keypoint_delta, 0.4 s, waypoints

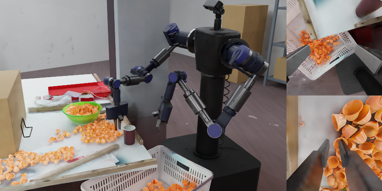R -170 882 1786, 0 100 0, -79 0 -62, 19. L 87 748 1506, -24 97 -1, -8 -1 100, 90. Camera 913, 0 34 94, 100 0 0

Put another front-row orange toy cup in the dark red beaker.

R500500500489501492507500505 L500500500500500500500500500
